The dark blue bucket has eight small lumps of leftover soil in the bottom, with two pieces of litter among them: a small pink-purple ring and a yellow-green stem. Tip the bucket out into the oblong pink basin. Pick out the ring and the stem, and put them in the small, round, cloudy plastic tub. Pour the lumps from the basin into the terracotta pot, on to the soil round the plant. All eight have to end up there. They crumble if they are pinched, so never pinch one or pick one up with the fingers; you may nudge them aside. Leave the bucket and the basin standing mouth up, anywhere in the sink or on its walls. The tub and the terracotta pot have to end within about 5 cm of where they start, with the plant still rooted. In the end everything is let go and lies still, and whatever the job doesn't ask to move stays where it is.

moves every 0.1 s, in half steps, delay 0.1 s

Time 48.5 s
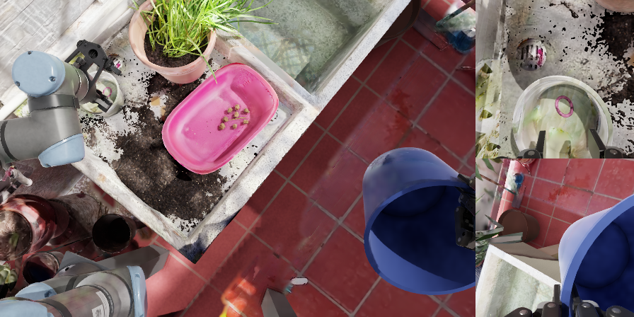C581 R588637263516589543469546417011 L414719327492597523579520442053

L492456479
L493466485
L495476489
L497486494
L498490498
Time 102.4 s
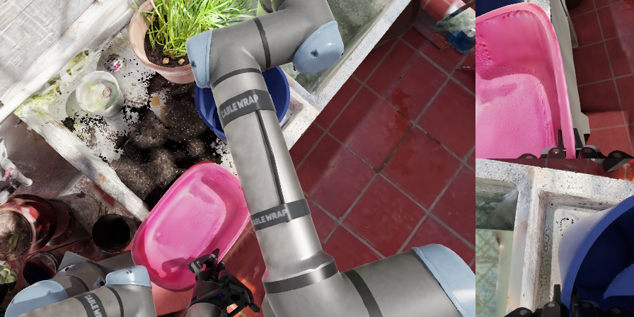C581 R520698336495599490445489417011 L491724230508580559567540438010

R502504500500500500529 L500502500500500500530
R502490502500500500522 L499492494500500500529
R502478502500500500506 L497482486500500500513
R504466504500500500507 L496474480500500500507
R503456506500500500507 L498466476500500500507
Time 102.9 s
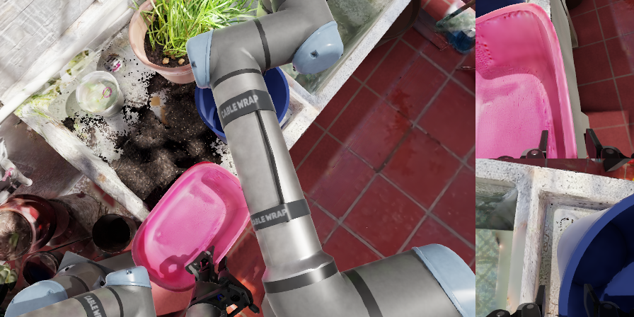C581 R520697336495599490445489417043 L491724229508580559567540438041

R503454506500500500507 L498462476500500500509
R504452504500500500507 L498458476500500500507
R504450504500500500507 L498456478500500500508
R504450502500500500507 L498454480500500500507
R504450502500500500507 L500454484500500500508
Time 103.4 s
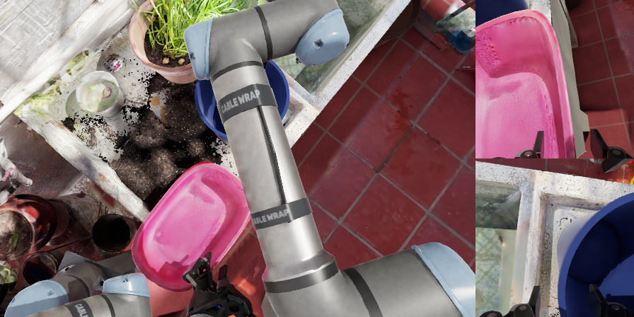C581 R520691336495599490445489417050 L490719226507580559567540438049

R504450502500500500507 L499452486500500498507
R504450502500500500507 L499452488500500498509
R504450502500500500506 L499452490500500498507
R502462502 L501462492500500500505
R502474502 L501474494
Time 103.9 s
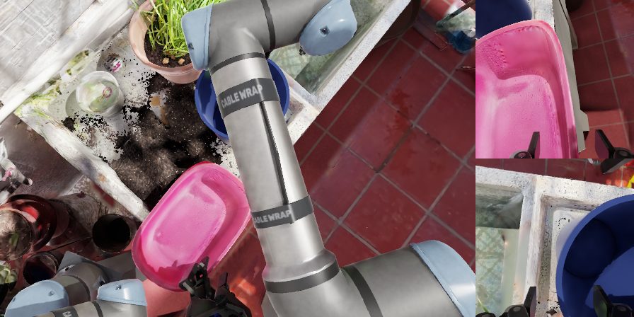C581 R520684337495599490445489417058 L490712224508580559567540438057

R502484502 L500484496
R502492502 L500490498
R502496500 L500494500
L502496500
hold
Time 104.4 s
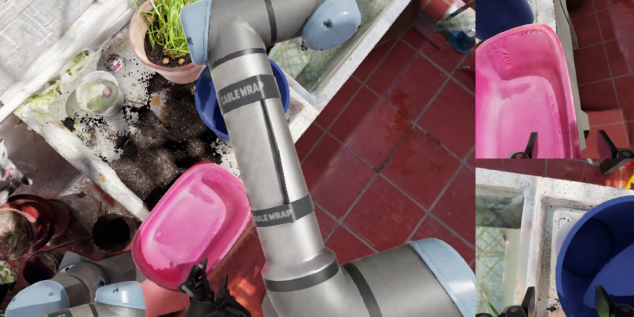C581 R520681337495599490445489417060 L490710223507580559567540438060

hold
hold
hold
hold
hold
hold
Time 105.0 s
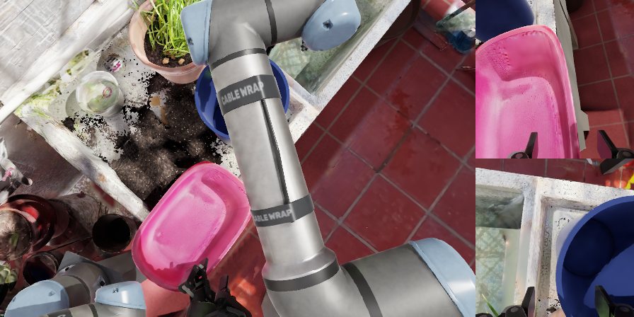C581 R520681337495599490445489417060 L490709223508580559567540438060

hold
hold
hold
hold
hold
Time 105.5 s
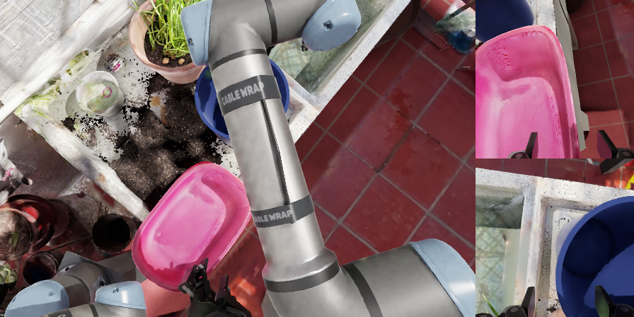C581 R520681337495599490445489417060 L490709223508580559567540438060

hold
hold
hold
hold
hold
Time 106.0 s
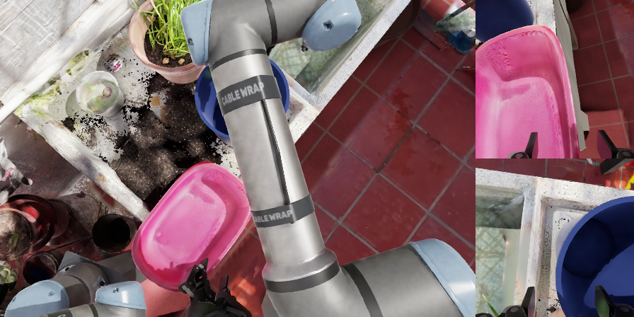C581 R520681337495599490445489417060 L490709223508580559567540438060

hold
hold
hold
hold
hold
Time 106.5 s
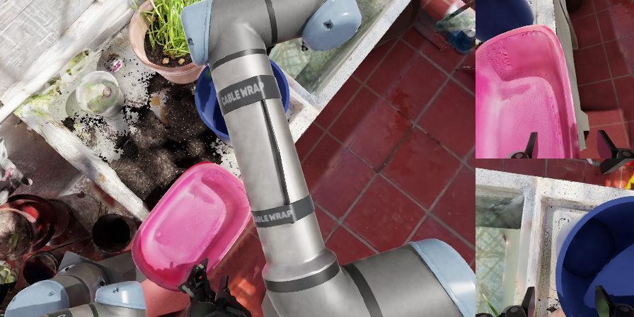C581 R520681337495599490445489417060 L490709223508580559567540438060

done
